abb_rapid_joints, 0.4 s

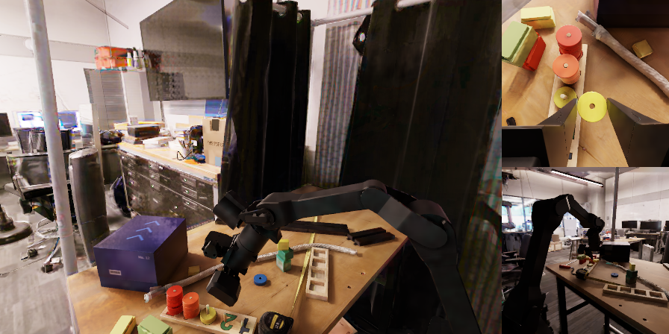R joints 8 114 94 -39 -8 -14, 493 90 66, 49 21 -85, 40 -92 1, 33. Camera 158 447 480, 54 -80 -25, -83 -56 -1
MoveAbsJ [7.6,114.2,94.1,-38.9,-8.1,-13.8], vmax, fine, tool0;
g_MoveTo 33.4;

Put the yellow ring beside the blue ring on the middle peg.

MoveAbsJ [14.5,113.7,92.9,-35.9,-2.1,-2.5], vmax, fine, tool0;
g_MoveTo 30.4;
